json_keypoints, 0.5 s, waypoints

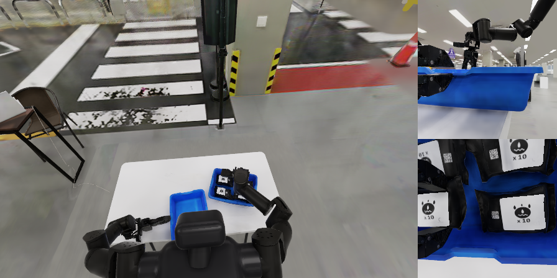R 529 -280 51, 23 -13 -96, 92 -30 26, 57. L 314 209 75, 20 -98 0, 0 0 -100, 11. Camera -94 -43 1268, 66 -2 -75, -6 -100 -2
{"right": {"points": [501.5, -263.4, 166.5, 493.2, -268.2, 40.9, 564.0, -291.1, 60.7]}, "left": {"points": [289.7, 326.9, 74.7, 313.8, 209.3, 59.9, 313.7, 209.4, 90.4]}}

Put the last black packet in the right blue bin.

{"right": {"points": [505.5, -264.1, 150.6, 516.0, -274.4, 30.1, 549.2, -285.4, 39.4]}, "left": {"points": [289.4, 326.9, 74.7, 313.8, 209.4, 65.1, 313.7, 209.4, 85.1]}}
